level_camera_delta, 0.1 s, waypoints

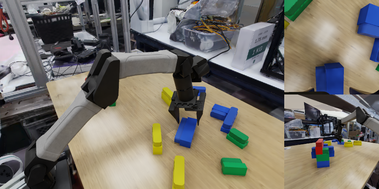R 151 466 505, 27 96 9, 90 -21 -39, 72. Camera 514, -3 55 83, 100 5 0

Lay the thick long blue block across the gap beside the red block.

R500519499498501502499
